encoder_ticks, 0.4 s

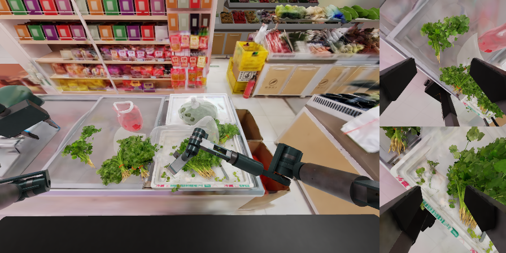R joints -50 96 25 -84 24 88 22, 428 53 163, 28 22 -94, 73 -68 5, 59. L joints -118 -60 75 -103 -28 122 -37, 506 689 345, 23 3 -97, 70 -70 15, 76. Torso joints 312. Base. Camera 109 2 824, 66 -1 -75, -1 -100 0
1481,3142,2330,1091,2322,3045,2296,59,710,1370,2903,879,1735,3441,1622,76,312,0,0,2048

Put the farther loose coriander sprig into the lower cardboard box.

1459,3237,2333,1295,2281,2927,2233,59,709,1371,2905,880,1734,3442,1621,77,312,0,0,2048
